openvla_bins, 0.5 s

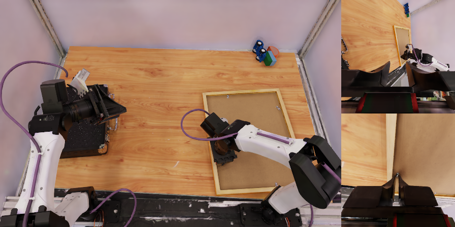R 182 178 967, 0 33 94, 99 -16 6, 9. L -164 -8 821, 70 -28 65, 59 -28 -76, 51. Camera 950, -2 -52 -86

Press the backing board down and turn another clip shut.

128 129 128 125 93 73 13 128 128 128 128 128 128 141
